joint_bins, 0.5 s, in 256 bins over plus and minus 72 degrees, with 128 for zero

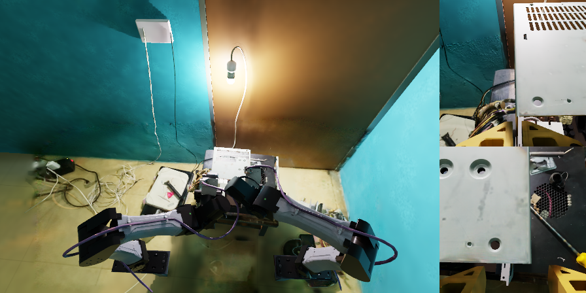R joints 58 80 64 -49 34 52, 244 -92 185, 65 0 -76, -2 -100 -2, 37. L joints -67 83 45 0 -59 -33, 264 51 190, 95 -4 -32, -5 -100 -1, 1. Camera -112 8 999, 55 1 -83, 3 -100 1

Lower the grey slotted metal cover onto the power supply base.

128 128 128 127 129 129 104 128 128 128 128 128 128 0
